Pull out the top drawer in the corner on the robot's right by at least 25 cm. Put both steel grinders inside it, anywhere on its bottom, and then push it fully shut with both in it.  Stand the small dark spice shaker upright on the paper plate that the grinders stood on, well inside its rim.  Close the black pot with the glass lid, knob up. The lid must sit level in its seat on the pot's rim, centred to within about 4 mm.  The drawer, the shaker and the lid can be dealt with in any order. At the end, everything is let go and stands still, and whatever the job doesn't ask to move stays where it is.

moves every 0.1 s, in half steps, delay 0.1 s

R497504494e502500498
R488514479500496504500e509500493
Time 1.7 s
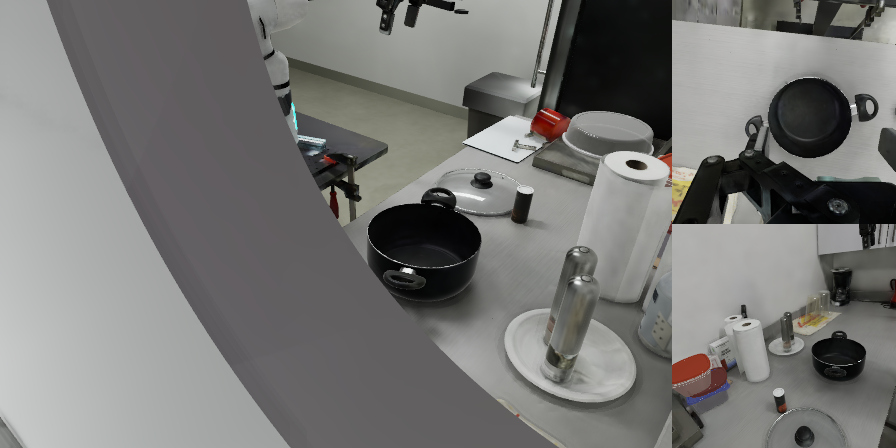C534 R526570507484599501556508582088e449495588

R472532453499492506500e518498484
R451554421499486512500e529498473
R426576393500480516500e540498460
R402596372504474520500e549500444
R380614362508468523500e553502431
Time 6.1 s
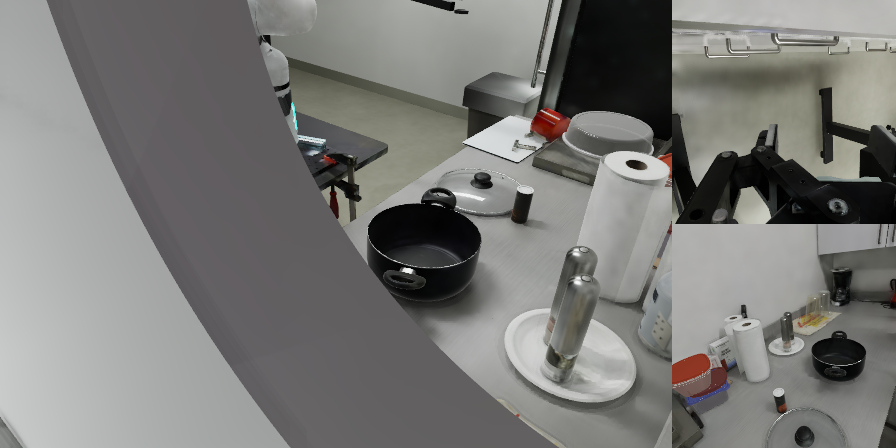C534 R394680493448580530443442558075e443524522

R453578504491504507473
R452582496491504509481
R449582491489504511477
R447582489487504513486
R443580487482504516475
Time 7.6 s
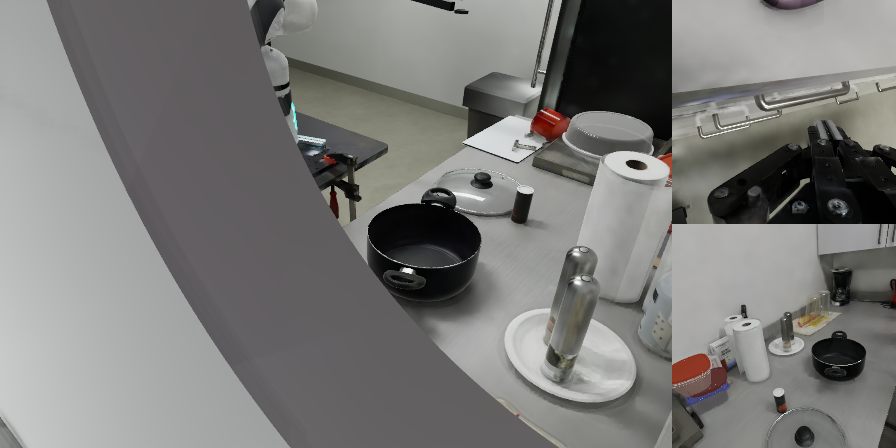C534 R371704495431571509457449574004e450553506

R478522480483500512490
R478522480483500514496
R476522480483500514500
R480518480487498513500
R482514480489498513500
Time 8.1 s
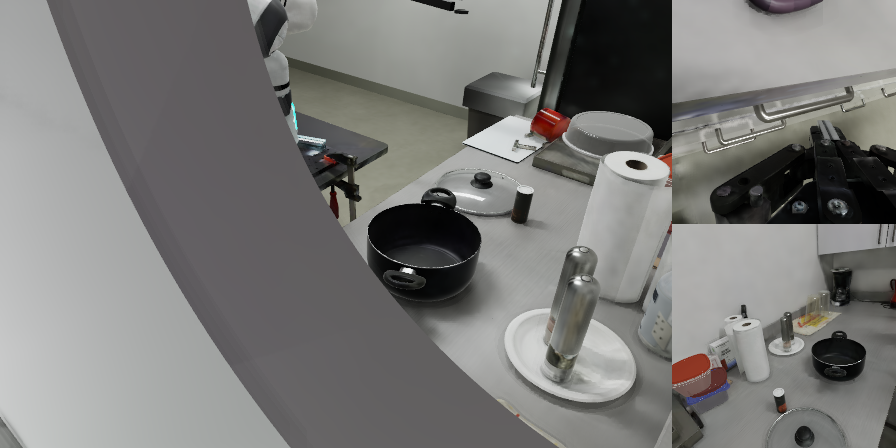C534 R368706495428569505459452578000e451557505

R486510481491498511500
R488506481493498509500
R488506481493498509500
R488506481493498509500
R491506485495498508500
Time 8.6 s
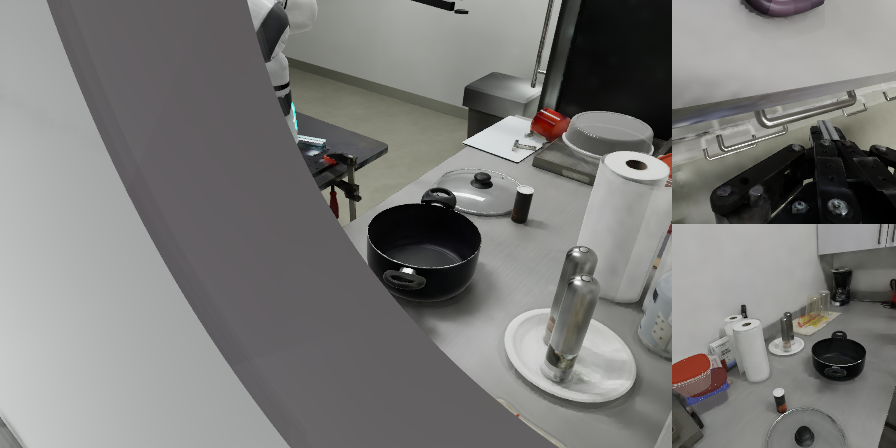C534 R367706494426568503460453579000e452559504

R495508491
R498506496
hold
hold
R498496502
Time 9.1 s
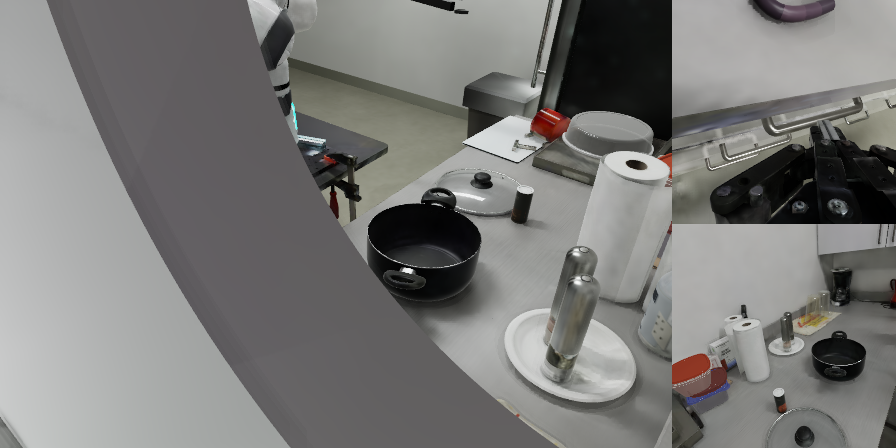C534 R367708492424565501461453579000e454562504

R500496502
R502496502
R504498502
R504498502
R504498502
R504498502
R504498502
R504498502
R504498502
R504498502
R504498502
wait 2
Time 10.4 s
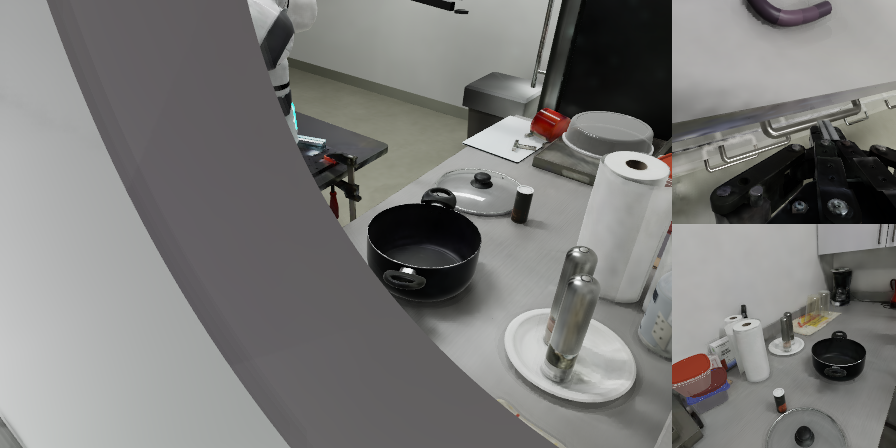C534 R366707492424565501461454579000e454562504

hold
hold
hold
R488508497498500500500
R478514494
R471520489496500502500
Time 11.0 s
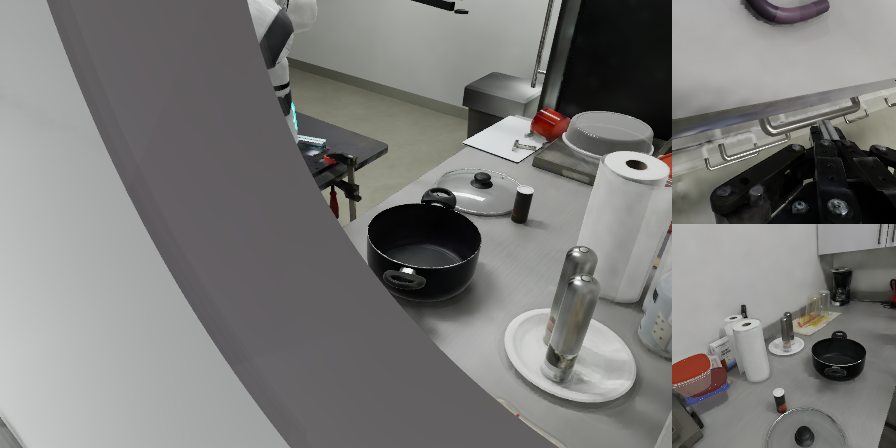C534 R366707493424566501461454580000e453562504

R465528485496500504500
R465534483496498504500
R467540483495498506500
R471542483497496506500
R473544483497496506500
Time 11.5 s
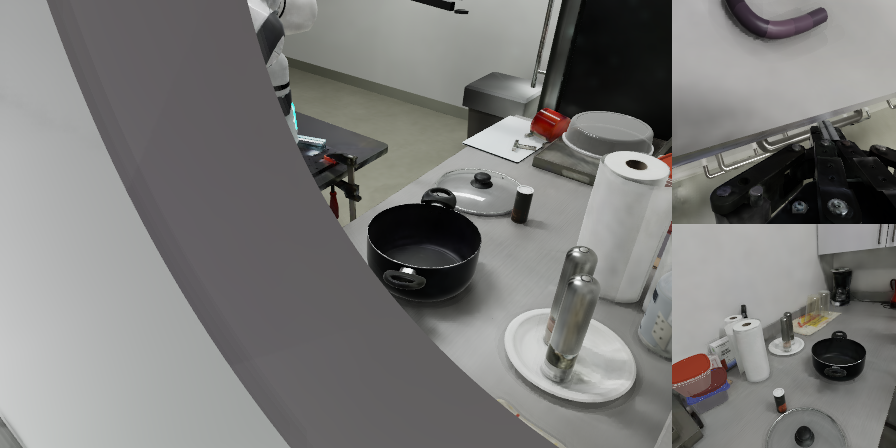C534 R362709492425566501462455581000e449563504

R475542484497496506500
R475540486498498504500
R475540486
R475540486
R481534488
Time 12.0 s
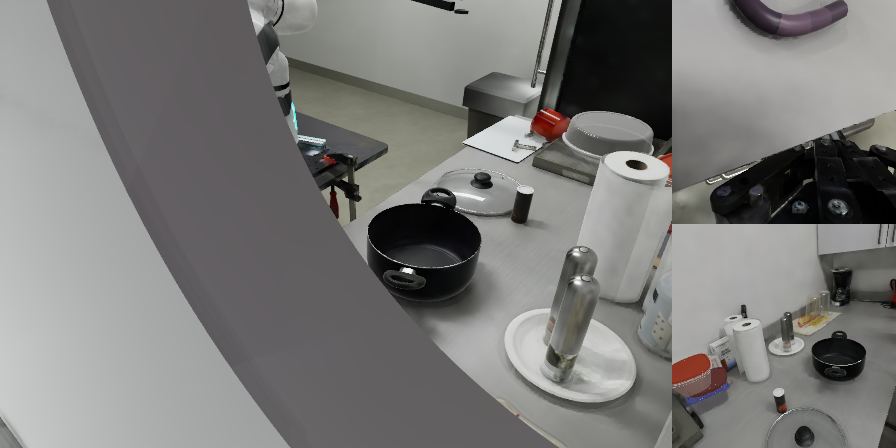C534 R359713491424565501462455581000e447568503

R487528491
R491524491
R495520491
R495520491
R495518493
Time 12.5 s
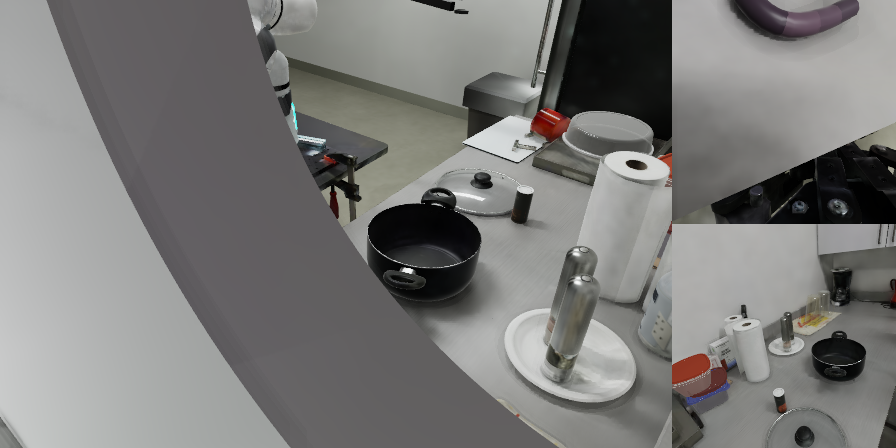C534 R357715490424565501462455581000e445570503

R498520498
R502518504
R507514511
R511510513500500500500
R518510520504500498500
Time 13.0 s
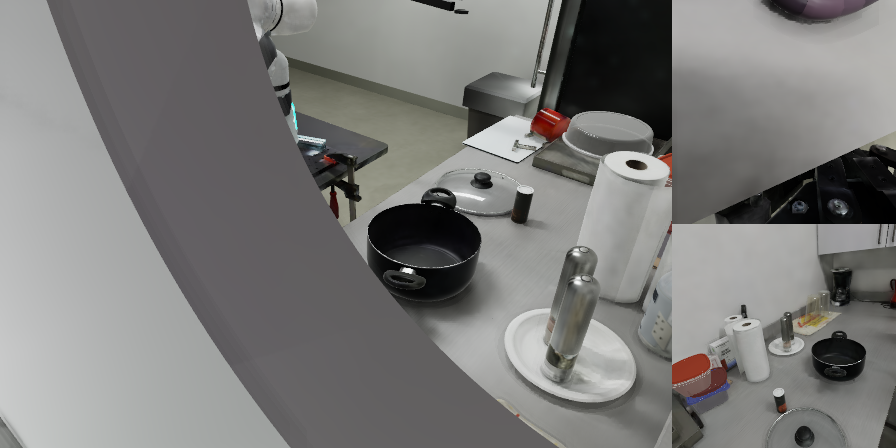C534 R357717490424565500461455580000e445572503

R524510526507500495500
R533512537513500489500
R542514548520500484500
R555516559524502478500
R564516570525504472500
R571516579525504466500
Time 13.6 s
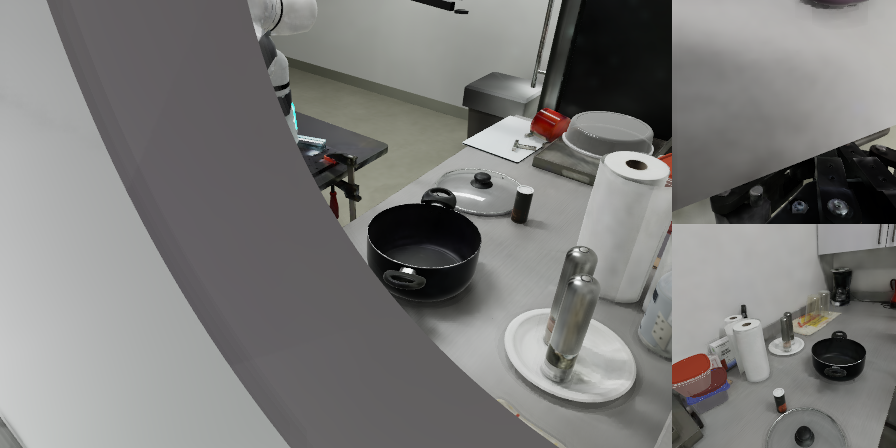C534 R358718492425566503459450576000e445572503

R574514585525504464500
R576510586526504462500
R577504584523502464500
R567502573519502468500
R560500564517502473500
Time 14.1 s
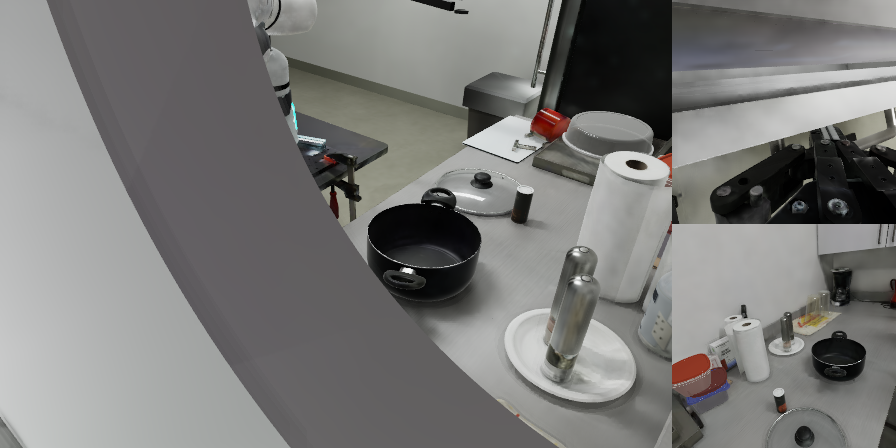C534 R366720501437576512450448569000e442569504

R548496549512504479500
R537494536507504485500
R530492527505502488500
R526490521503502492500
R524490520503502492500
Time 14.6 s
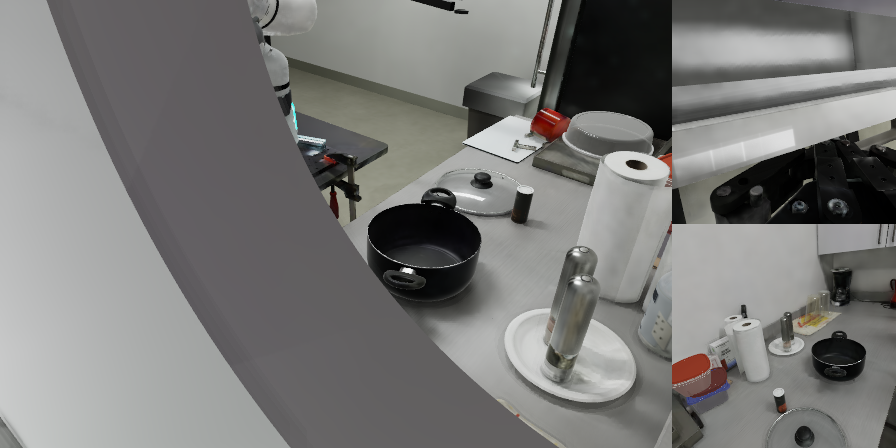C534 R370721506442580515446448567000e440566505

R524490520503502492500
R522490518503502492500
R519492516503502494500
R518472504505502494500
R517452492505502492500
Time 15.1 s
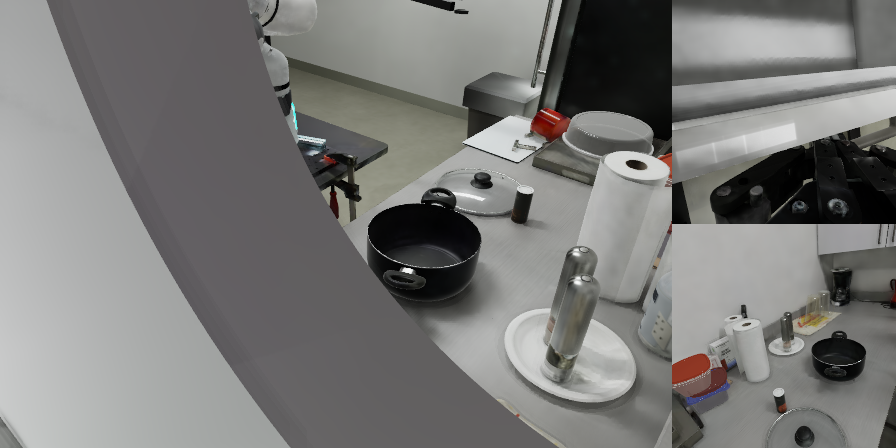C534 R373720508445582517445449566000e440563505

R518430478507502489500
R515414469507502489500
R507406465509504489500
R495402463509504493500
R488426475508502497500
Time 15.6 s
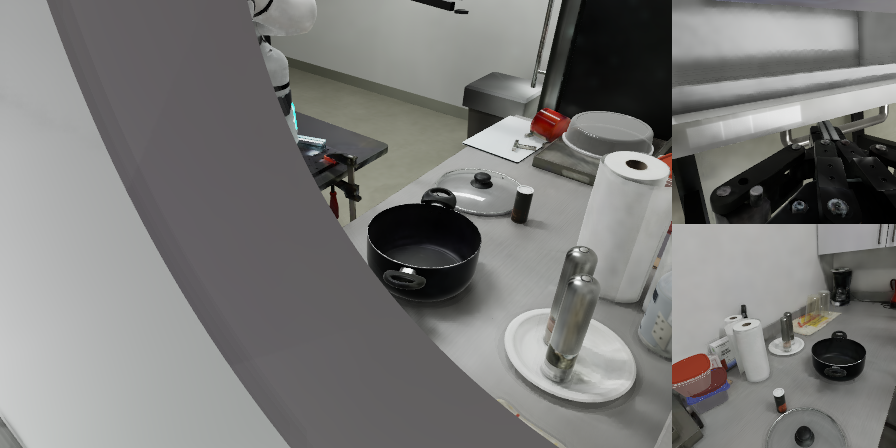C534 R379710504454586521441452565000e436550509

R485452489506500503500
R480474494505500507500
R482492498505502509500
R482500498505502509500
R480500496503502508500
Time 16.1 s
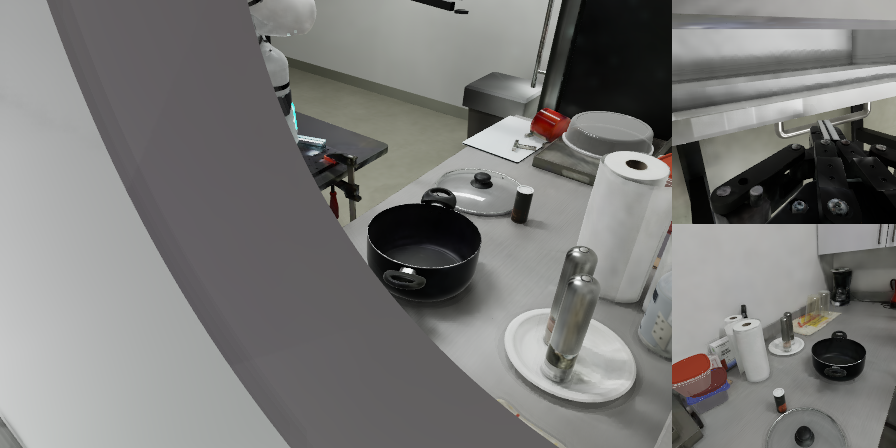C534 R380702502457587523440453565000e432541514

R481500492501500506500
R483500490
R487502491
R491504493
R494506497
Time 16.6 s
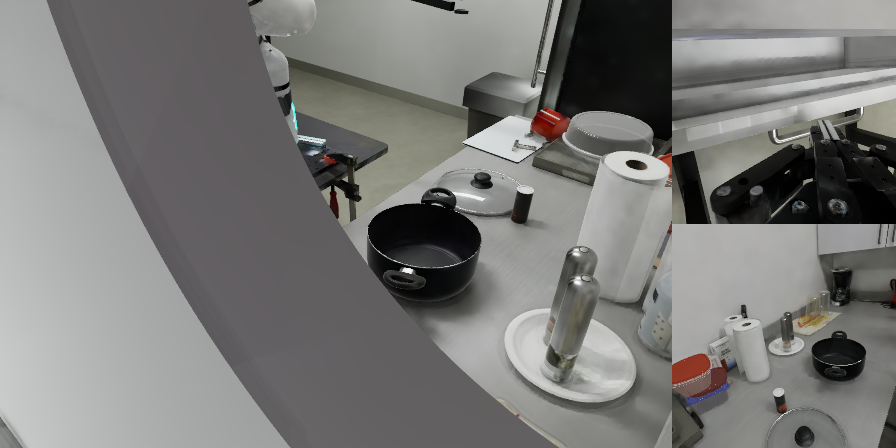C534 R378701502455586524441451564000e432541514

R498506500
R498506502
R500504502
hold
hold
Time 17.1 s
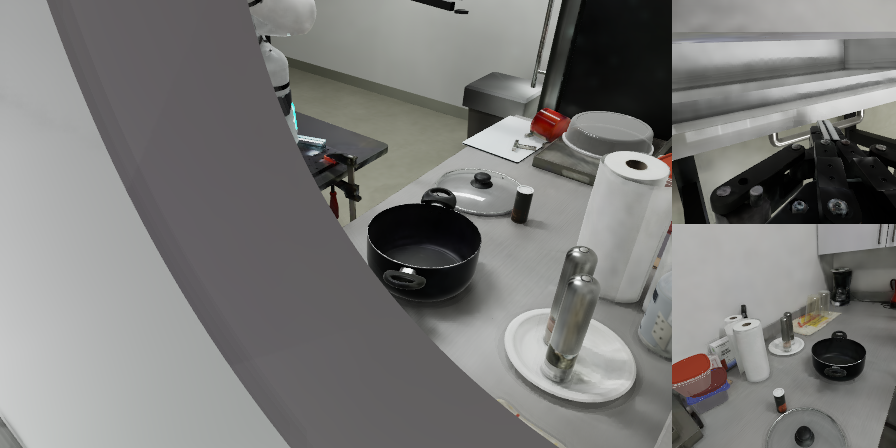C534 R377702502454586524441450564000e432541514

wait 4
R500496478500496500500
R498494456500492498500
R496492437502488498500
R497490429502486496500
R498496434504486498500
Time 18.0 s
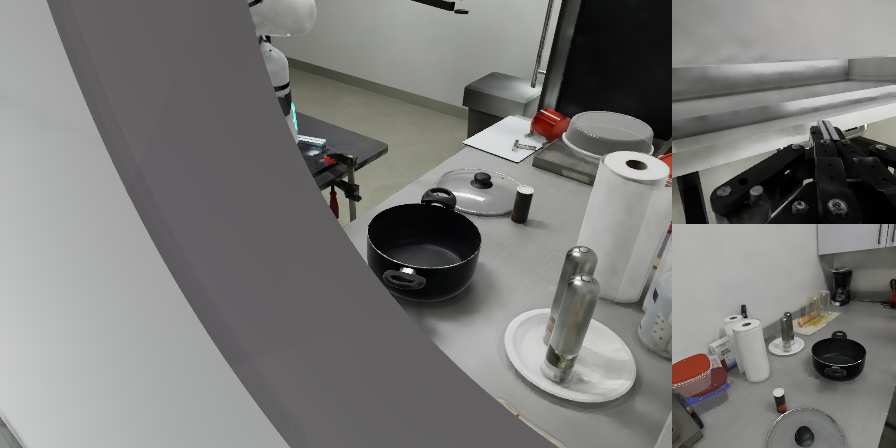C534 R376701495454586522439451562000e432542514

R498502440504488496500
R504516462504492496500
R506530482504496496500
R510542499
R512546505
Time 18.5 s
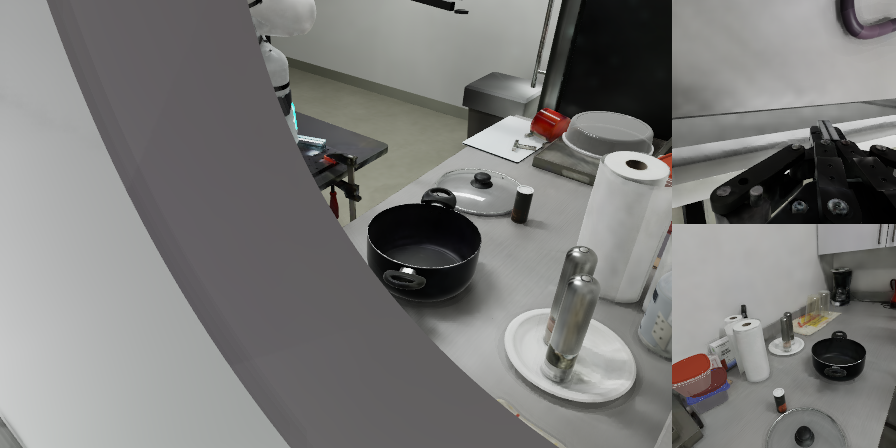C534 R377702486453586519434452558000e432543513

R514546503
R514542501
R510530497
R508520497
R512510499
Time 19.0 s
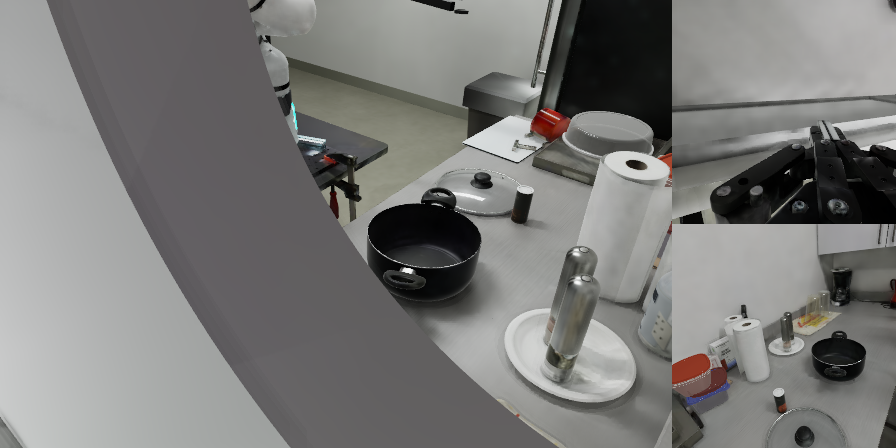C534 R379708487454586520433451556000e432549511

R516506503500504498500
R522504506502506496500
R525502510504506496500
R529502515507506495500
R528500521509506495500
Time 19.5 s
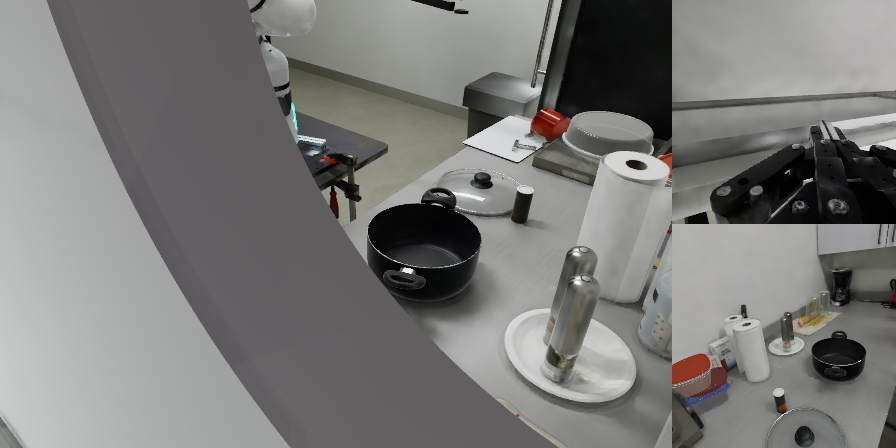C534 R381709487454586521434451557000e432549511

R540498528511508491500
R555498533515512487500
R575498539518516482500
R586496544522518480500
R594494549522520478500
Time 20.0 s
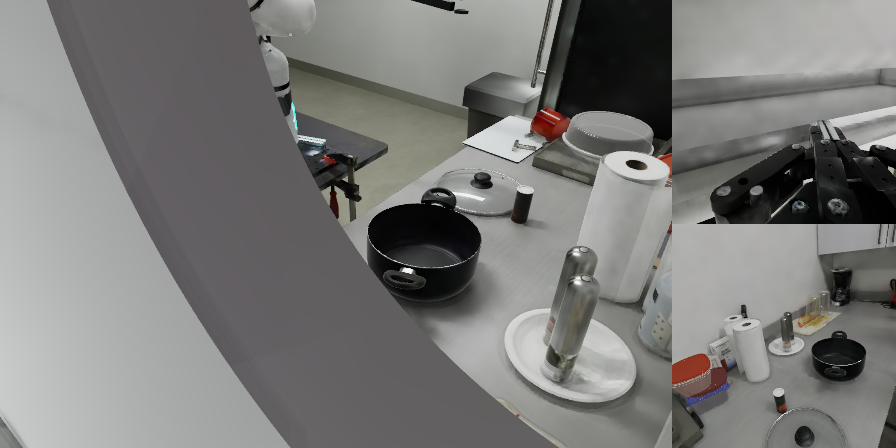C534 R386710489459587528436450558000e430549511

R594492551522520478500
R593490553522522476500
R591488555522522476500
R591486557523524474500
R589484557521526474500
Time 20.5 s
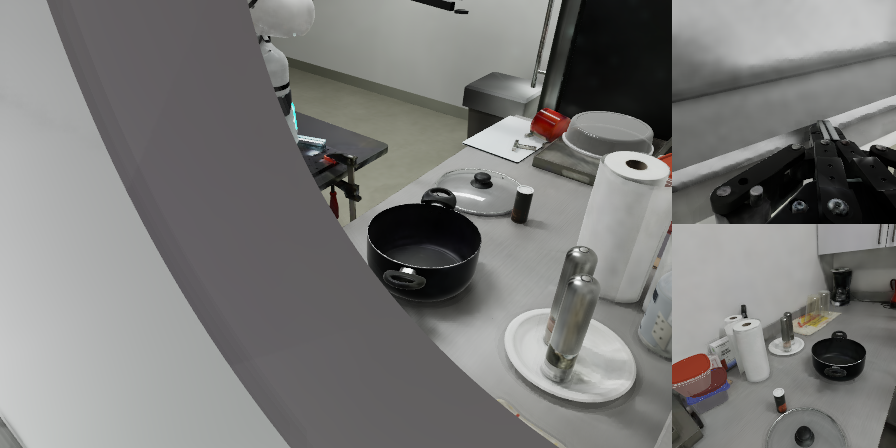C534 R400712495474587542438451561000e426549513

R589484559521526474500
R587486558521526474500
R585486558521526474500
R585488558519526474500
R576490551516522477500
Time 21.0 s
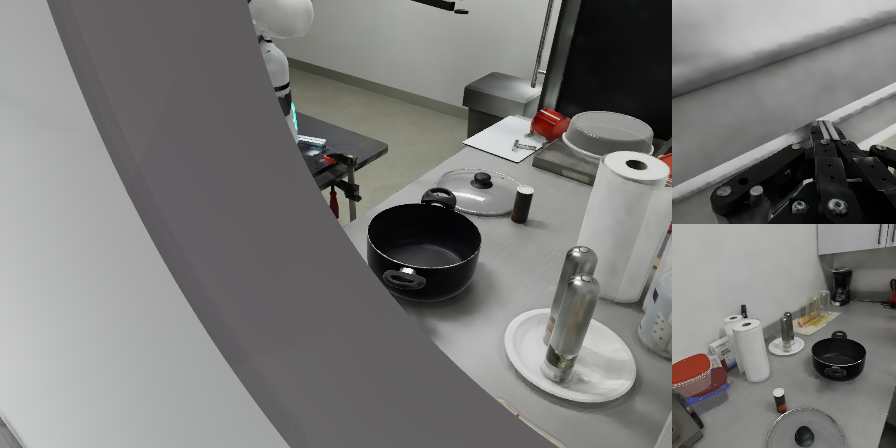C534 R412711501492584553443453567000e421549515

R566492546514518479500
R549492535511510485500
R536492525509506489500
R526490519507502491500
R523488516507502493500
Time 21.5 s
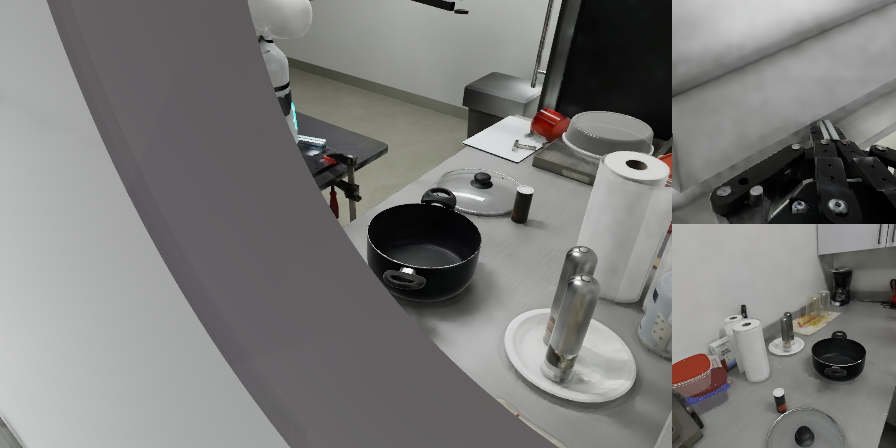C534 R419711506503582557445453570000e418550516

R521488516507500493500
R521488516507500493500
R519490516507500493500
R513492511505502494500
R504480496496508502514
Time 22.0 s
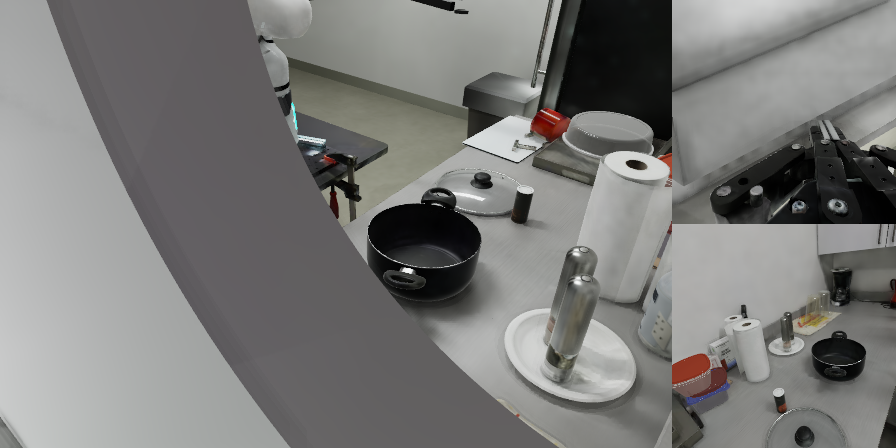C534 R421710507505581559444453569000e418549517

R498470480489514507500
R492448461483524514507
R487430445476532522500
R482416430469538527504
R481406426467540529509
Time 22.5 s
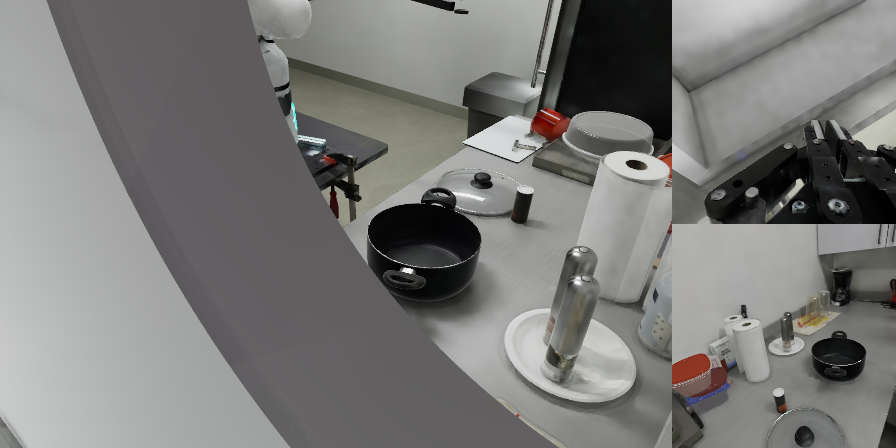C534 R423705503510583554454455577011e417544519

R481396426465540531521
R483390428465540533515
R486382430467540535532
R488376431468540537523
R492372431468538539540
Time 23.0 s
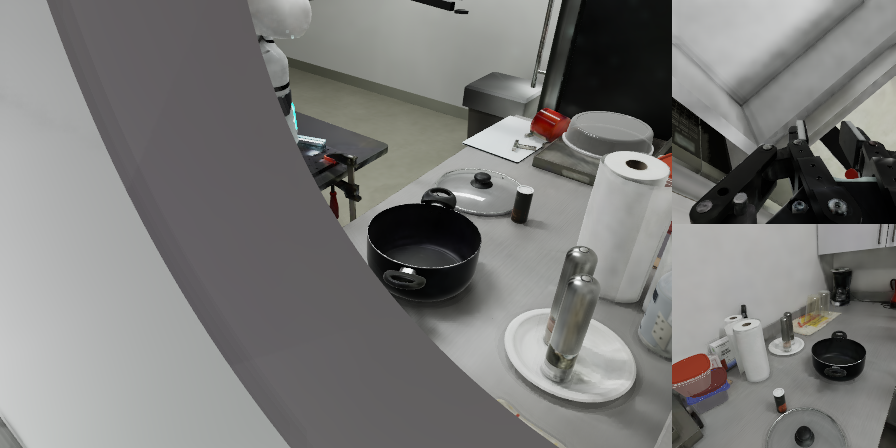C534 R421689491507592538481464591036e423528527

R495368429468536539535
R494380437470532537540
R491390443473530534532
R488424459478522524524
R487454471482514516515
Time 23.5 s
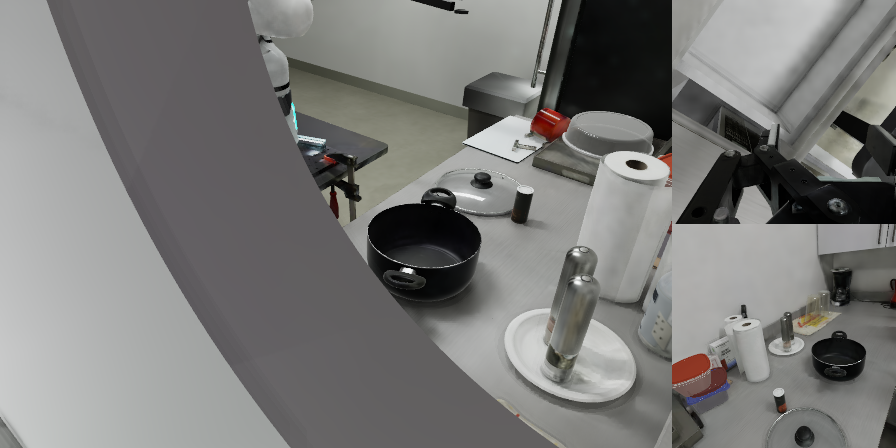C534 R422669481495596526505474596077e434514535

R484476480487508511506
R484488482489506509500
R486490479489504507500
R488490477489504507500
R490490479491502507500
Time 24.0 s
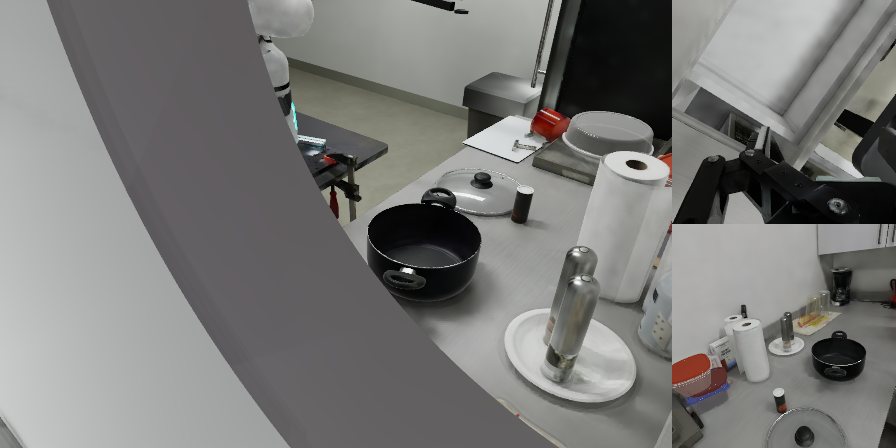C534 R421666480493597523510477597088e436511538

R493490487493500505500
R495492493
R496496500
hold
hold
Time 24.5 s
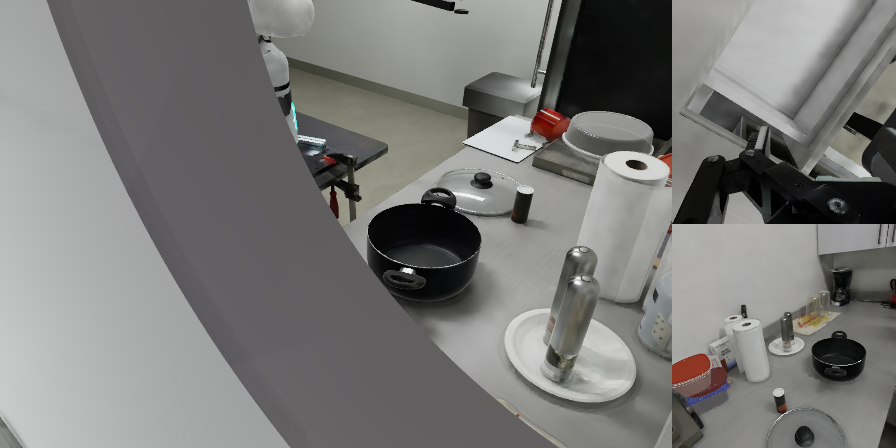C534 R420664478490598520511481598088e437511538

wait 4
R502502496e500502498
R507502491500502502500e502502496
R512502481498504502500e505504492
R521500468496508504500e511506487
R530500455491510505500e516508483
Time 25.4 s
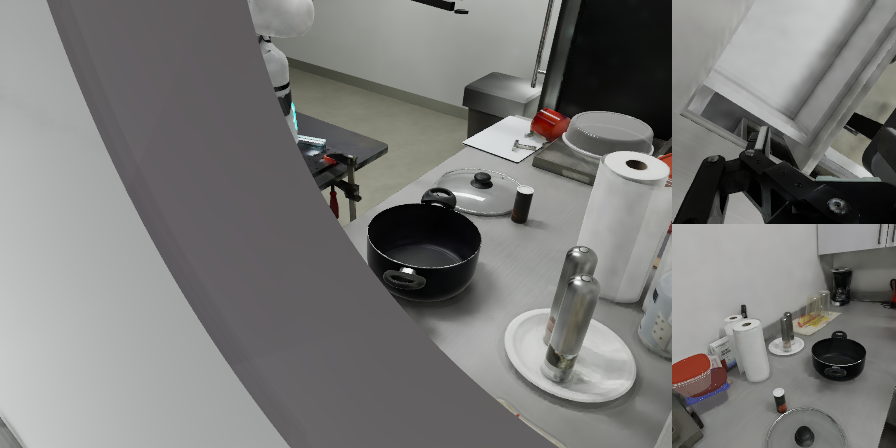C534 R421664478490598519512482598088e438511538

R538500441489512507500e520512478
R547500430489516509500e525514472
R555502423487518511500e529518469
R564504414485520511500e534522463
R573508406483522508500e538526459
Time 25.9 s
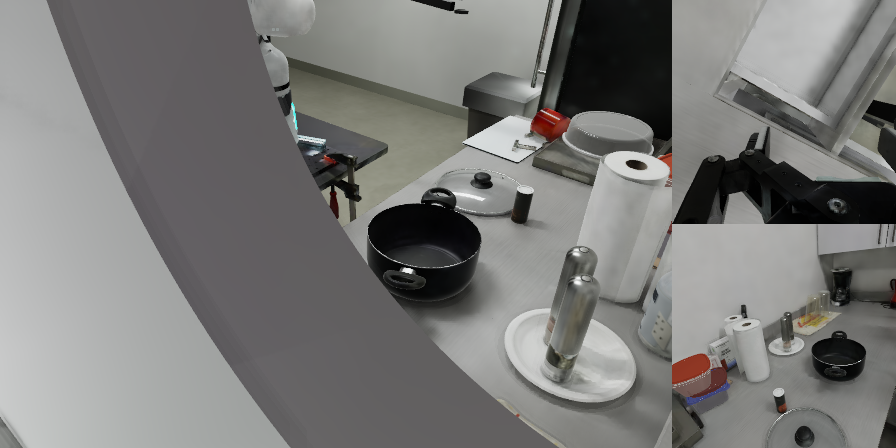C534 R430662468486598512521491597088e443511537

R583510403481524508500e542530456
R594510398479526508500e548532456
R604508397477528506500e554532457
R616506396476528504500e560534457
R628506398474530504500e564536460
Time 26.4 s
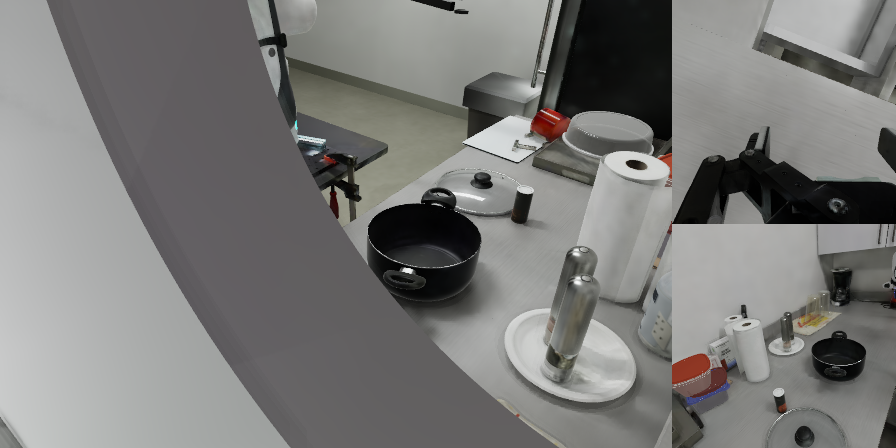C534 R448660452483599500536506593088e452513532

R638504400472530501500e570536462
R649502406472530499500e573538467
R661500413470530495500e577538471
R670498420471530493500e581540475
R678498426471530489500e584540480
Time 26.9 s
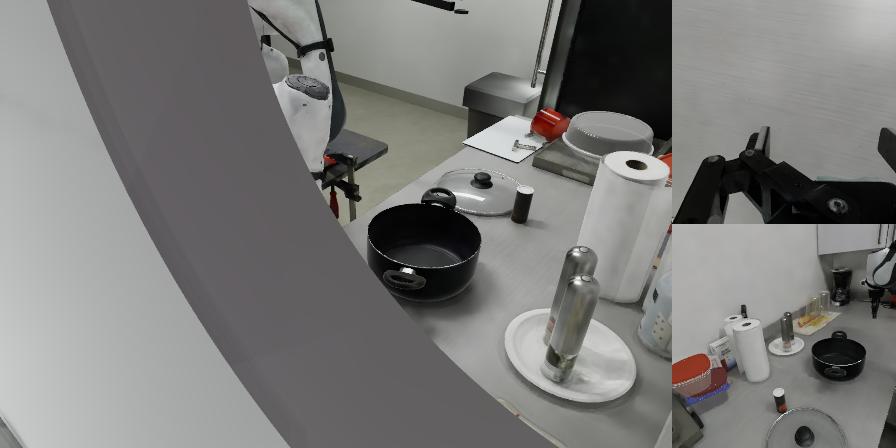C534 R478657437484597484553522582088e465517529

R685496435471530487500e588542484
R690494446471530483500e589542490
R695494456472528481500e591542494
R698492466474528479500e590542500
R699490479476526478500e588544504
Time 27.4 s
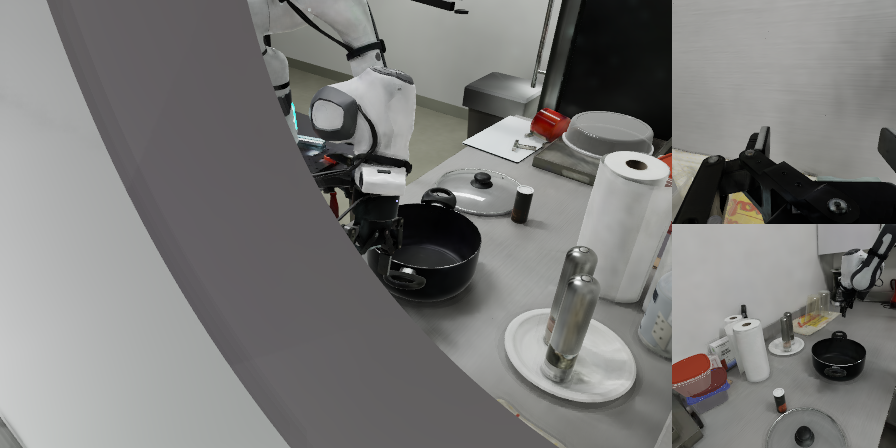C534 R516652430491594468570529566088e480520530

R700490489478524476500e587542510
R697488498478522474500e585542514
R692490510480520474500e581542518
R685490517482520474500e578542521
R676490525484518474500e574542523
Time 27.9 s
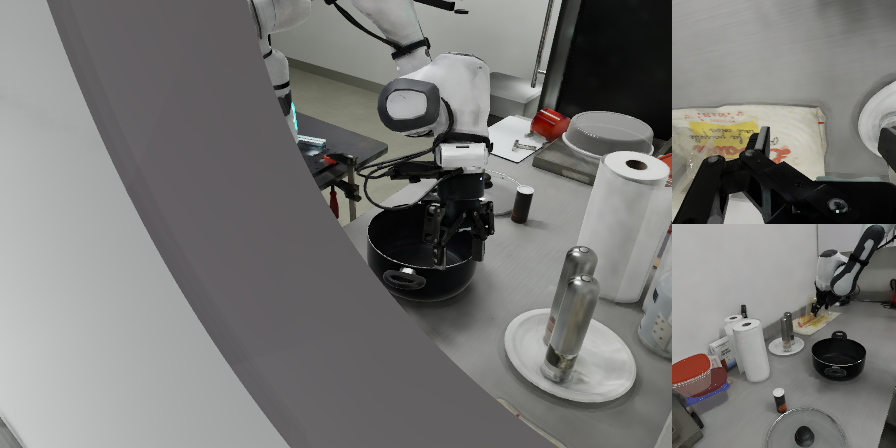C534 R555646433503590456583523551088e494524535

R666490530486516475500e568540524
R656492533490514475500e564538524
R641494535492512475500e558538524
R627494534492510477500e552536523
R611498533494510481500e548534521
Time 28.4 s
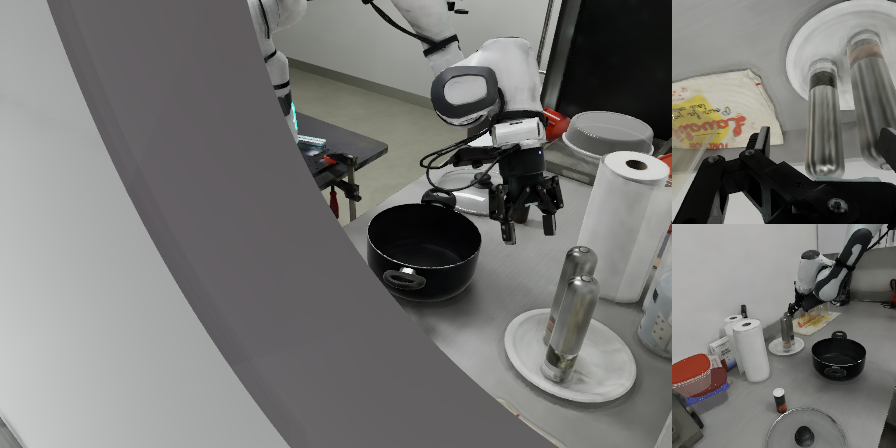C534 R586640444515585450590510543088e504527542

R596500527496508484500e543532516
R580504522495506487500e535532513
R561508512497504490500e529530507
R540512500497504494500e524526502
R523514490e518524498
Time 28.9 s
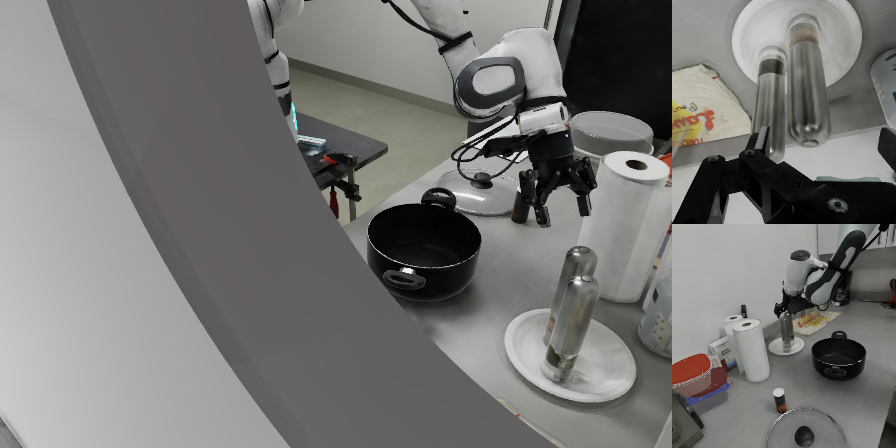C534 R602637452522583448592500539088e510529546

R513516485
R509518485
R507518487
R507518487
R507518489
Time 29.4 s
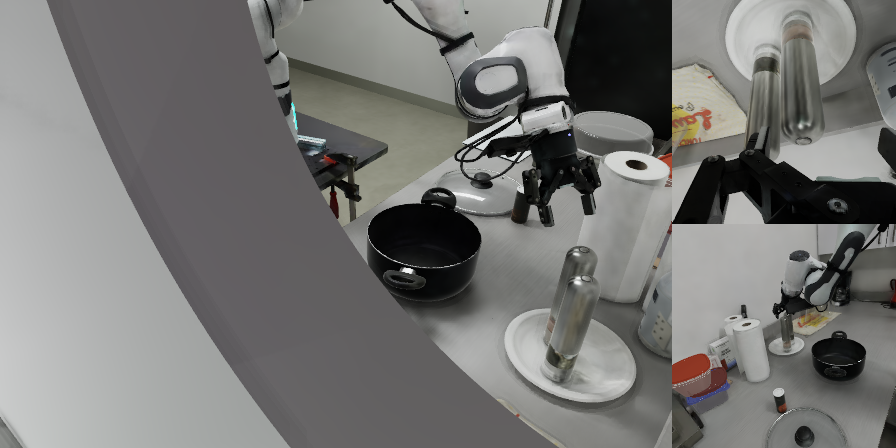C534 R603637452523582447592499538088e510530547

R509516491
R507512493
R505506494
hold
R498496498
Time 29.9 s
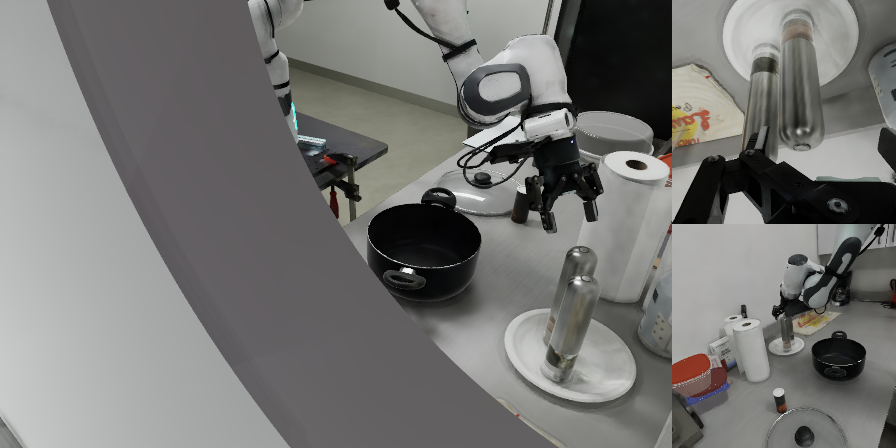C534 R604640450522582447592500538088e512532546

R496496502
R496498502
R496498504
R496498504
R496498504
R496498504
R496498504
R496498504
R496498504
R496498504
R496498504
R496498504
R496498504
R498500504
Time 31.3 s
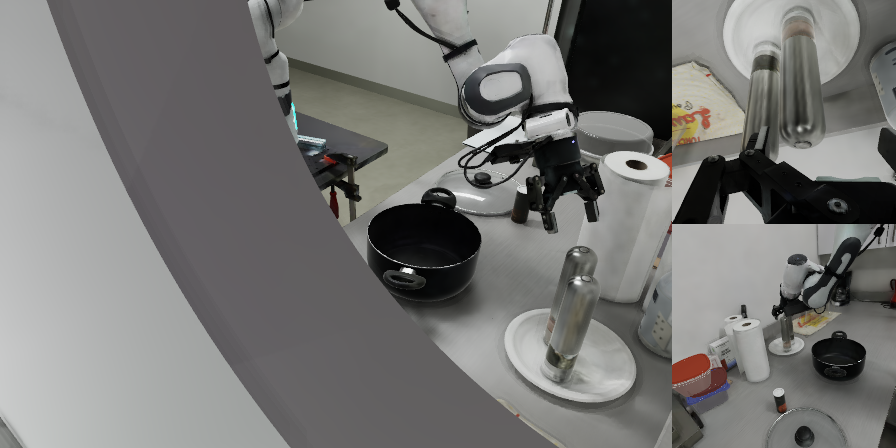C534 R604639450522582446592500538088e512532546

R498500504
R498502504
hold
hold
hold
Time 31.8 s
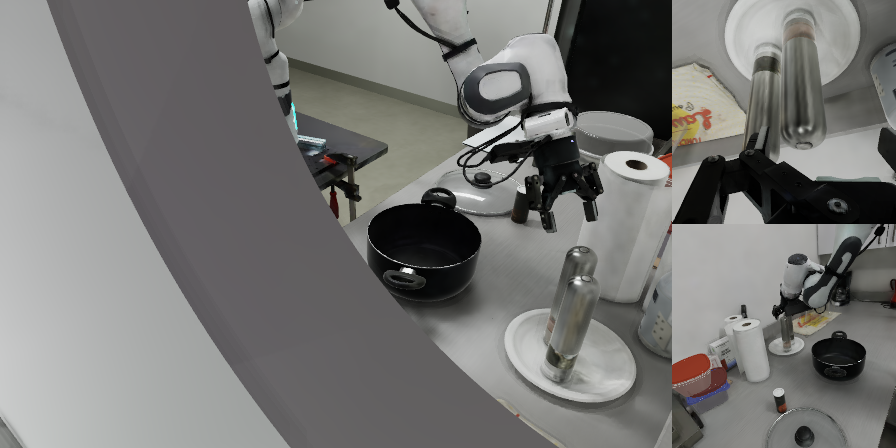C534 R604639450522582447592500538088e512532546

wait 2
R501518490
R502536480
R501552468
R504566458
R511570451
R521568448
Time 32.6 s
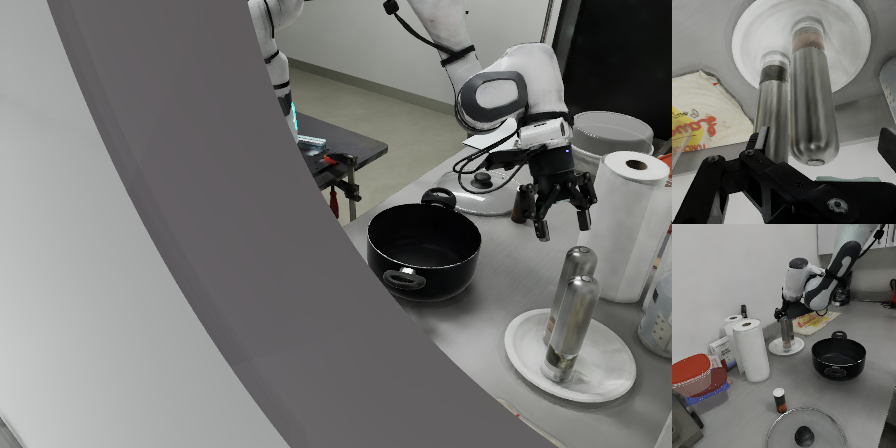C534 R601645449519583447593502537088e513534545

R529564448499496494500
R535558451499496494500
R537554453497496494500
R537550453497494494500
R534548457499494494500
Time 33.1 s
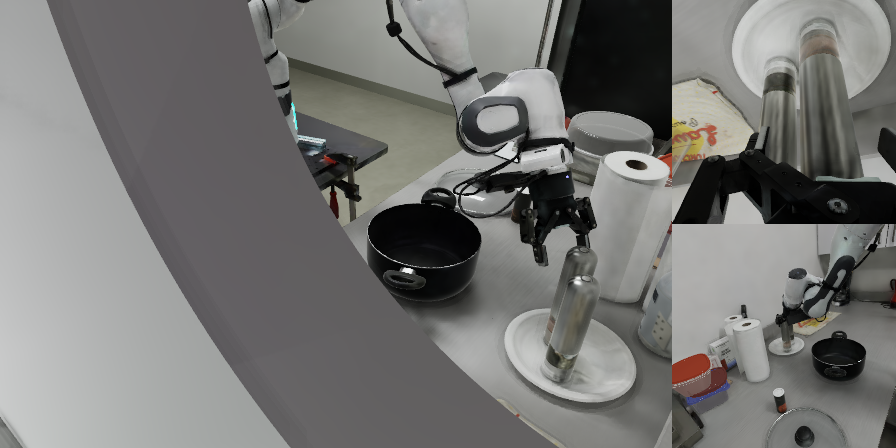C534 R601654443518583447593503536088e515543540

R534546459499494494500
R529536465499494494500
R525526472498494496500
R522518478498494496500
R522514484498494496500
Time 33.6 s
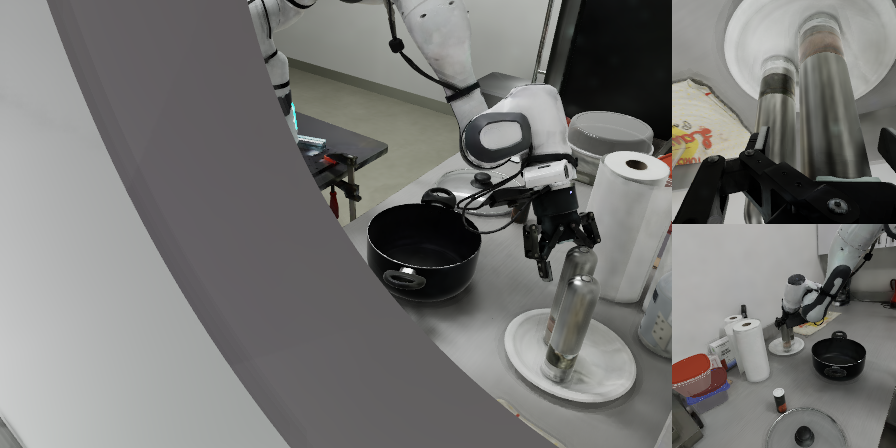C534 R603658440519582447593502536088e516549537

R520512484500496496460
R517514486500496496460
R515514487500496496460
R511510489498496496460
R509506493498496498460
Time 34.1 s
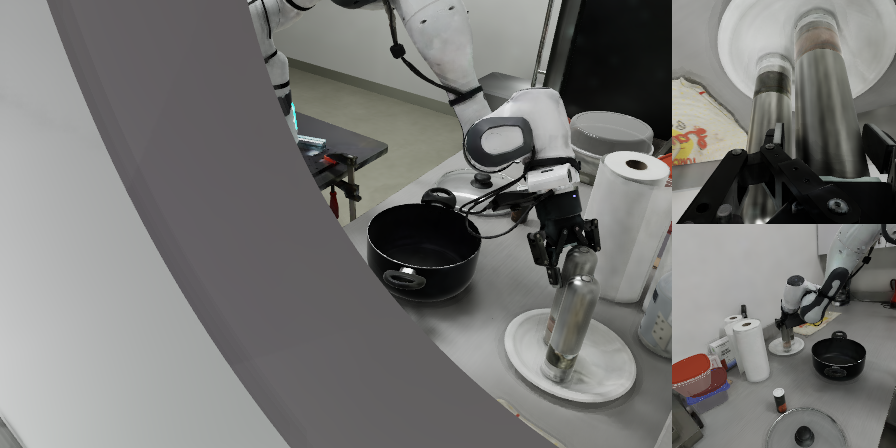C534 R605660438520582447593501537062e516551537

R504500496500498498460
R502498500500500500460
R500500502500500500460
R500500502500500500460
hold
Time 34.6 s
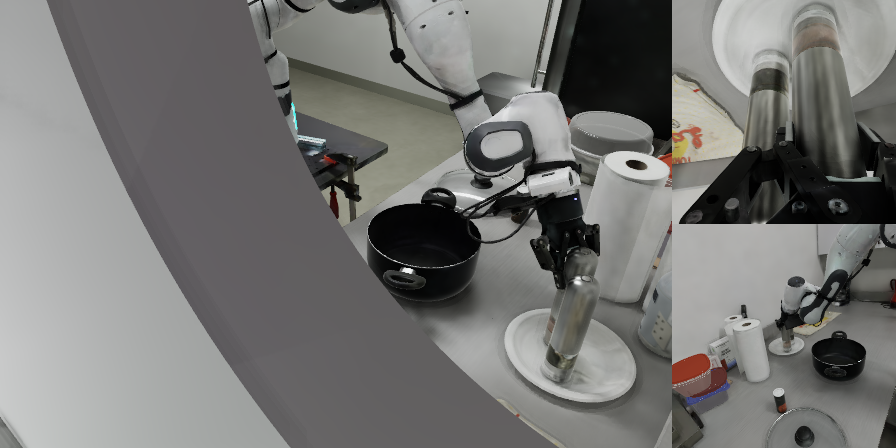C534 R606660437522582447592500538051e516552536

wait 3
R500478504
R500456504
R495430516
R490406525
R479396536
R469398547
R466424545
R465448535501502506490
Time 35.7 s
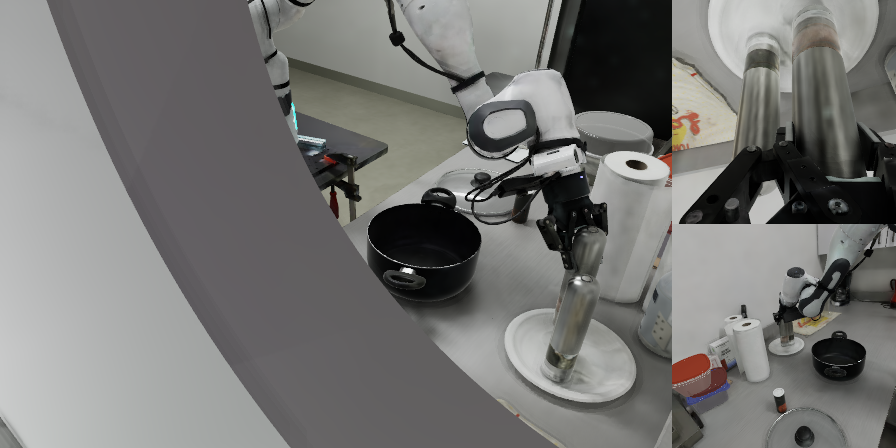C534 R608649440524581447592498539051e515546538

R466468525501502506490
R468476515499502506490
R473478510499502506490
R475474508
R479474506
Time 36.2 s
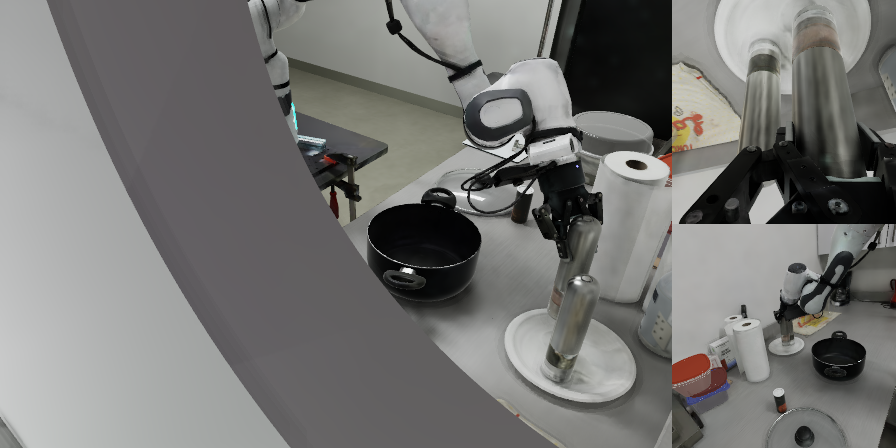C534 R606647443524582448592498539051e513541540

R483478506
R489488505
R494498503
R500504502
R502508498
